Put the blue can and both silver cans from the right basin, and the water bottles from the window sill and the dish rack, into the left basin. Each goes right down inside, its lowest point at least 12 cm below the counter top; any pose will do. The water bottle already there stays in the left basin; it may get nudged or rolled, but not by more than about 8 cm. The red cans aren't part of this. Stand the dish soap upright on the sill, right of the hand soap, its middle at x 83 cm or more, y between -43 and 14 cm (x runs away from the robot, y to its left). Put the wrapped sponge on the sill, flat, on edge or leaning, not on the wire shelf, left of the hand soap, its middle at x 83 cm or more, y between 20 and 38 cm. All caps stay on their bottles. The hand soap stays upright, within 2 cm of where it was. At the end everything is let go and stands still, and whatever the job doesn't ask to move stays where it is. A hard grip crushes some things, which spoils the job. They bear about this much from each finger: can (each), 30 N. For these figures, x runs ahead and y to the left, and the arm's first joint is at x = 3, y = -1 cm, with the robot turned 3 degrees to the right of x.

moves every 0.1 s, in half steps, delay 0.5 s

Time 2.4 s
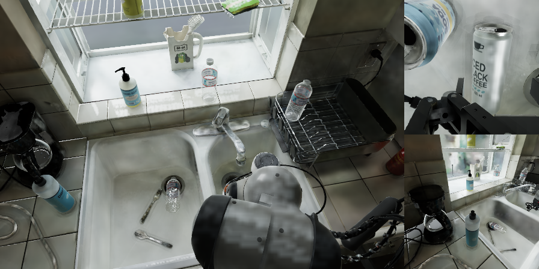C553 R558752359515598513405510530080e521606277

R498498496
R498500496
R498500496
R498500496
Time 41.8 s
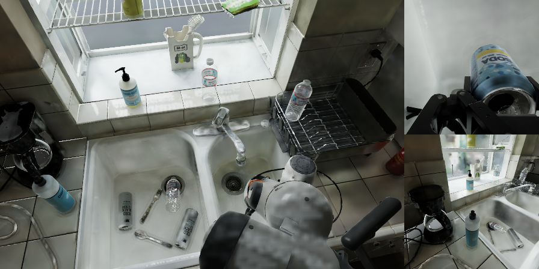C553 R573742340509600500494500600066e523601263

R497476470499492494500
R505482473497494495500
R506482477497494495500
R507480479499494494500
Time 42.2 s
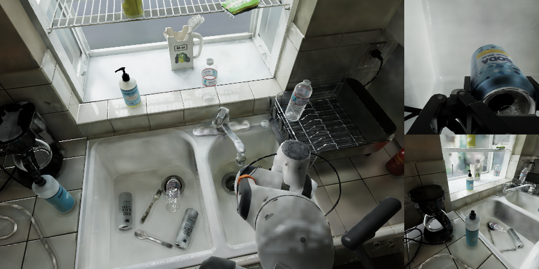C553 R563725341508600503485499599066e518597249

R505480479499496494500
R504482480
R502488486
R503494492
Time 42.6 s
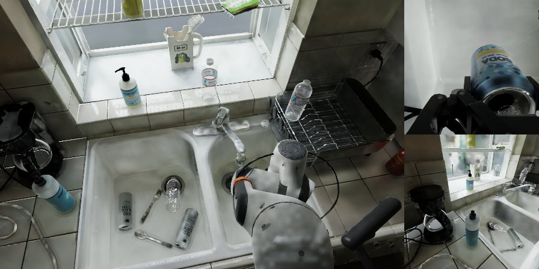C553 R561724340509600503483499598066e517596246

hold
R504504503
R503506505
R503506505
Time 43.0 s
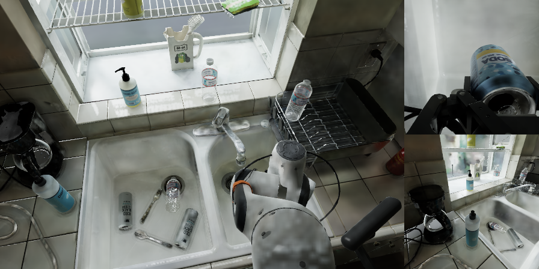C553 R561722338511599503479500598066e516596243

R501506506
R501506506
R501506506
R501506506
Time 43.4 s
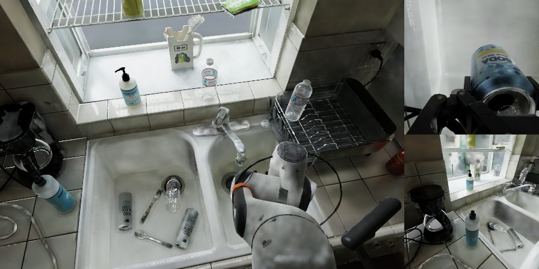C553 R561721337511599503480499598066e516596241

R501504506
R502502508
R502498508
R503496510
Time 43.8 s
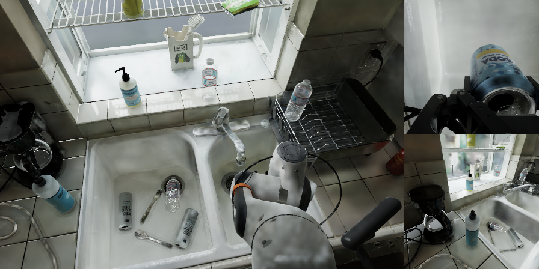C553 R561721337511599503481499598066e516596241

R504496507
R503498505
hold
hold
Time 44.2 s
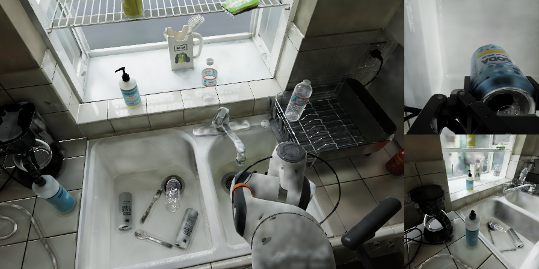C553 R561722337511599502481500598066e516596242

hold
R483480502500494500500
R465458506503488501500
R428426507502478499500
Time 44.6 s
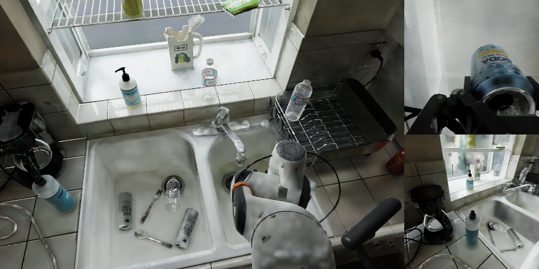C553 R561721338512599503480500598066e516596242

R396396502502470499500
R362382497503462501500
R344380490503458501500
R330396486504456503500
R325416484502454504500
R316442484501456506500
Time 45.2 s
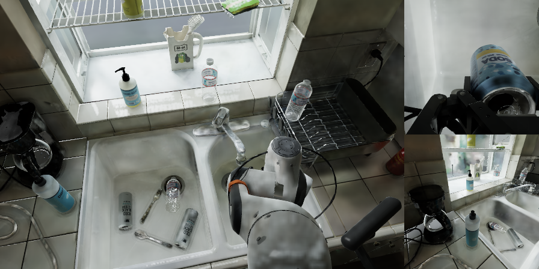C553 R557718341513599504476499597066e515596240

R311462484497456508500
R312482486497458508500
R315494487495460509500
R318512488495460509500
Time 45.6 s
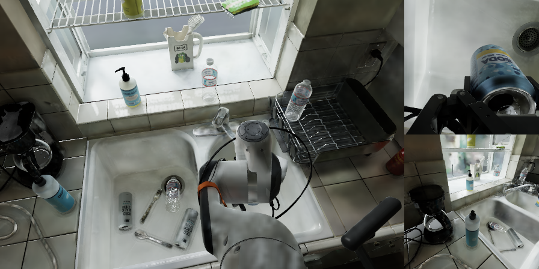C553 R537702344515599508459499591066e511596228

R318526489495460509500
R325554493494458510500
R330576495493458508500
R345606494491458509500
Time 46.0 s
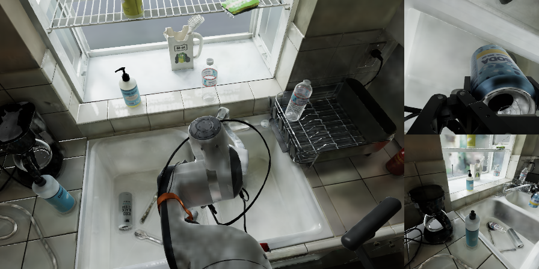C553 R510696344515598512440499580066e510597223

R356624493489458510500
R377640491488460508500
R395648487489460505500
R411654486491462504500
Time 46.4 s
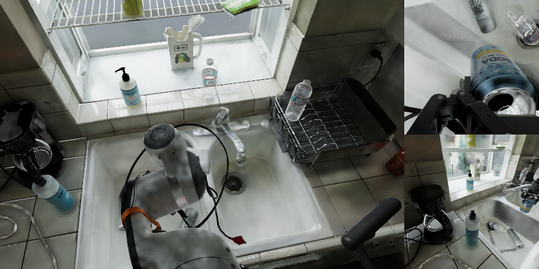C553 R485700343512598515425499566066e509596226

R420658486492462502500
R431658487494466501500
R439656490494472501500
R453644494496482502500
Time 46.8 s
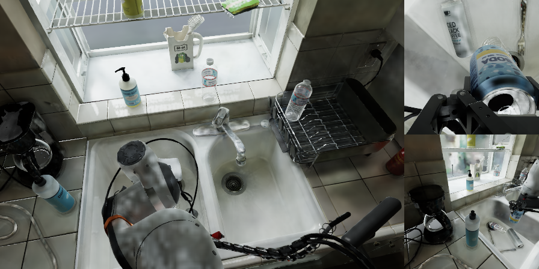C553 R464717343507599514414499551066e505596240

R467632501496488502500
R483610506498494501500
R493594508
R498568510
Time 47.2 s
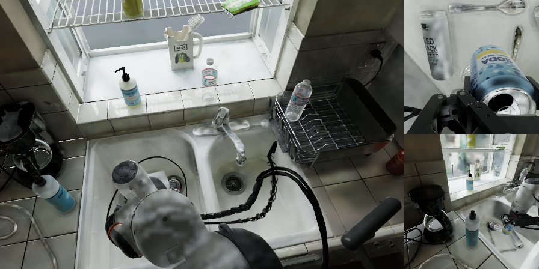C553 R452740341504599512406499534066e499600260

R499550507
R501526506
R502510504
R504498503
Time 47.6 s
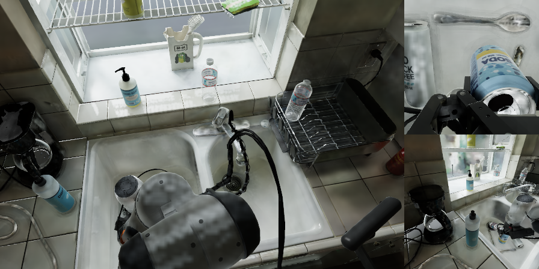C553 R447760340501599510404499528066e495608277

R504494503
R505494502
R505494502
R505494502501500497522
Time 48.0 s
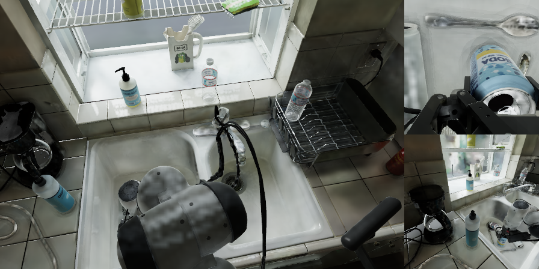C553 R447768340501600509404499528066e491613284

R504494500501500497522
R504494500502500499521
R504494500502500499509
R504494498
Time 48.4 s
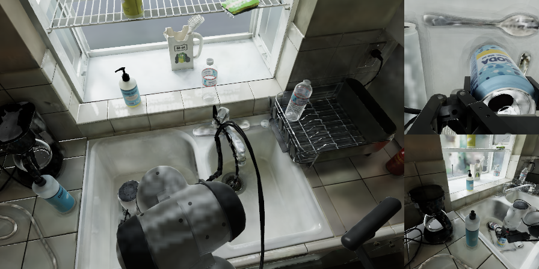C553 R447769341501600510404499527066e491613285

R504494498
R503494496
R503496496
R504498494
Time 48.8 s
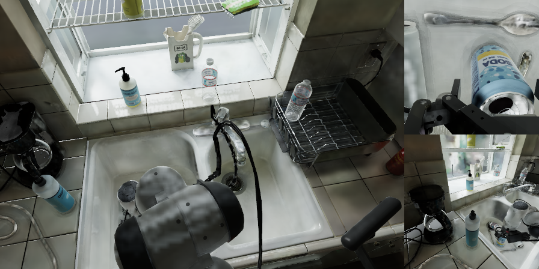C553 R447769341502599510404499527088e490613284

R504500494
R504502494
R502500495
hold
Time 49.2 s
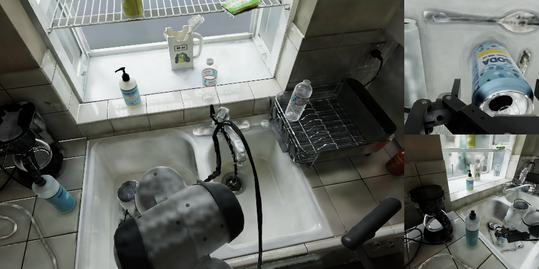C553 R447768341502599511404499527087e490613284

hold
hold
hold
hold
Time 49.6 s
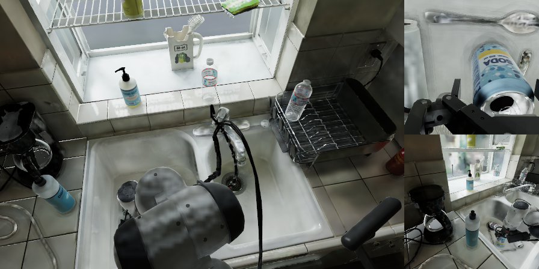C553 R447768341502599511404499527087e490613283

hold
R499476498
R498448496
R506404499
R516366501499502498500
R540342518503500496500
R558332532506498495500
R574336546509498496500
R581346551509498496500
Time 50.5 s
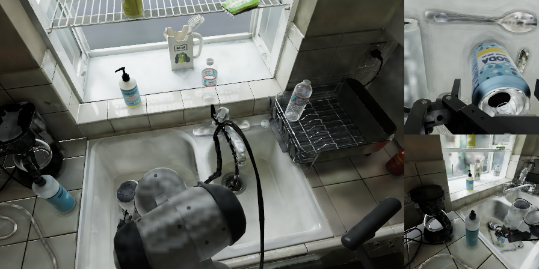C553 R446765341502599512404499527087e492611281

R582358558507498496500
R579368561507498496500
R580374567508498498500
R582374575508498498500
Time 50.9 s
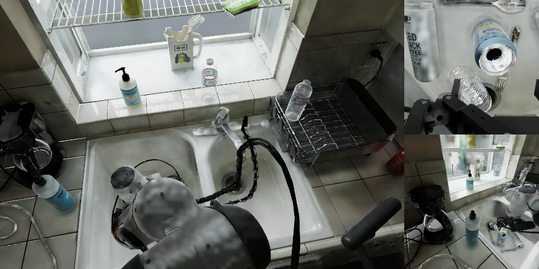C553 R451743346504599516404500529087e498602266

R587376577508500498500
R593376579506500499500
R599382578506498499500
R603386578506498499500
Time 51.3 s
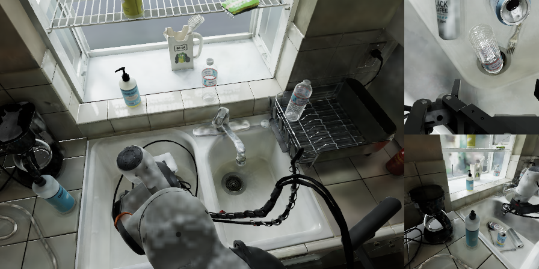C553 R464721355508597523404501529087e503597251

R610394577506498499500
R614400577506498499500
R618408576506498499500
R621412574506496499500
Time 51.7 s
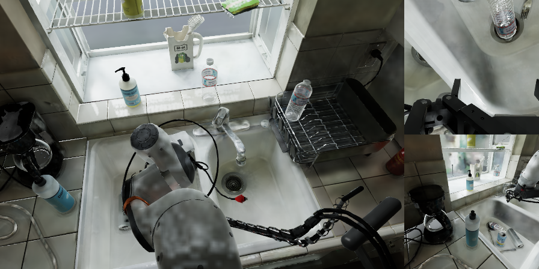C553 R479703366512594531405502531087e507596243

R627418571506496499500
R630420569506496499500
R633424570509498500500
R636426571509498500500
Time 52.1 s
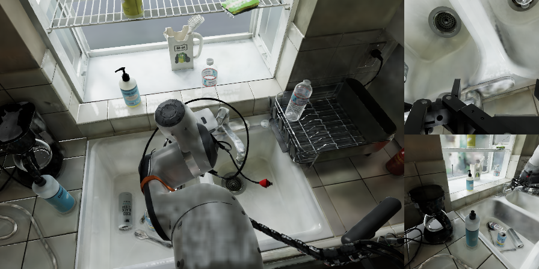C553 R497686376515592537405502533087e509596240

R639432574511498499500
R642438579513496498500
R647444581515496499500
R653450578514496497500
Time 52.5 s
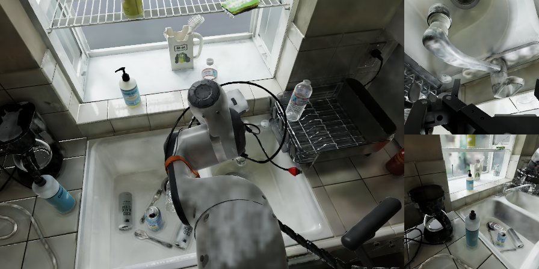C553 R518673384518589542406503534087e511596240

R655460579516498496500
R658468580516498496500
R654490595518498496500
R653512611517498494500
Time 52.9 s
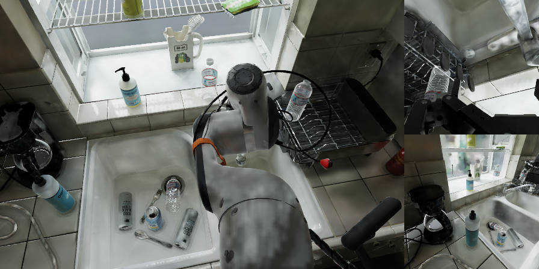C553 R541661390521585548407502536087e513596241

R631542625514498493500
R610564633510496493500
R576568623506496495500
R553562608504496496500
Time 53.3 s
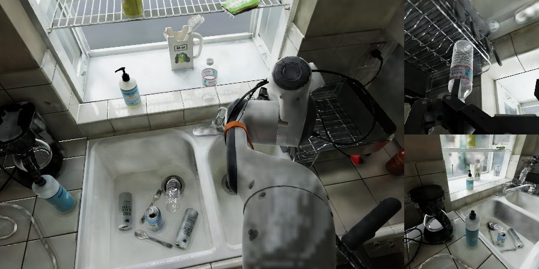C553 R564654396523580555407500538087e516596247

R533540580504494498500
R519518556504494498500
R512504539502494499500
R508498530502494499500
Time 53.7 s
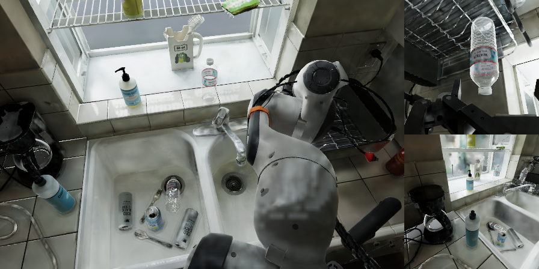C553 R582658407525575561408500539087e519599260

R507500528502494499500
R506506526
R505508524
R505510520
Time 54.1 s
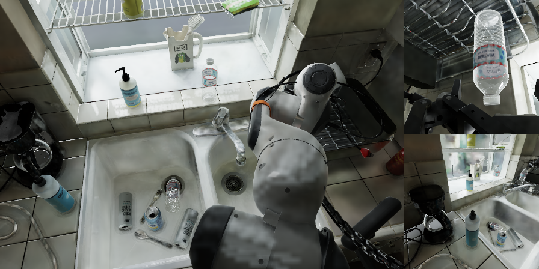C553 R587665415527574561408501539087e521603271

R504508513
R502504508
hold
R498496496
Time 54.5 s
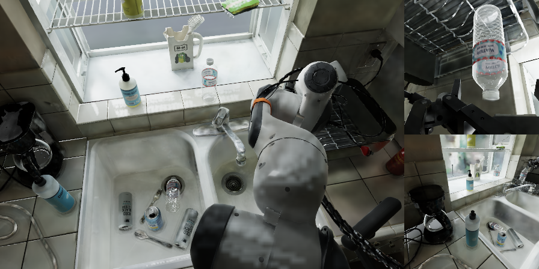C553 R587664416526574563407500538087e521604271

R497494495
R496496493
R496498493
R496498493
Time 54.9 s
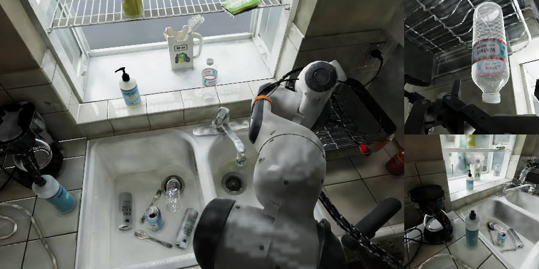C553 R588665419525574563407501537087e522605274

R496498493
R496498493
R496498493
R496500493
R496502493
R496504493
R497506495
